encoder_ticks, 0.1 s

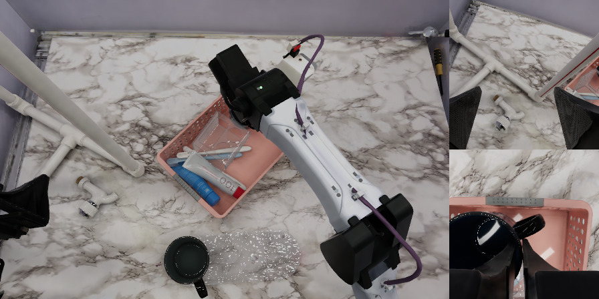R joints 33 135 132 -69 39 70, 473 -86 130, 54 -39 -75, -65 -76 -8, 8. L joints 16 32 41 -20 13 -14, 255 335 272, 98 6 -20, 11 -96 27, 86. Camera 148 0 756, 34 1 -94, 2 -100 0
2424,3586,3549,1266,2494,2839,8,2235,2415,2511,1826,2196,1890,86

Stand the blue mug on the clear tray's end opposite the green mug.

2435,3479,3537,1306,2479,2758,0,2235,2415,2511,1826,2196,1890,86
